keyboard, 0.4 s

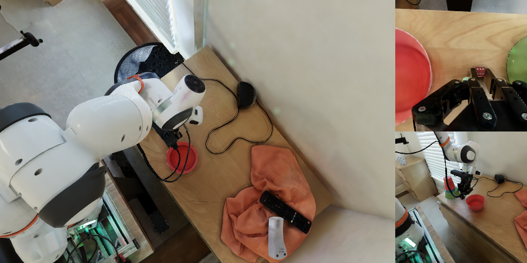R -135 1049 163, -38 88 -29, -62 -1 78, 18. Camera 1065, 0 99 16, 100 0 0

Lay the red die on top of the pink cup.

> r2 x18
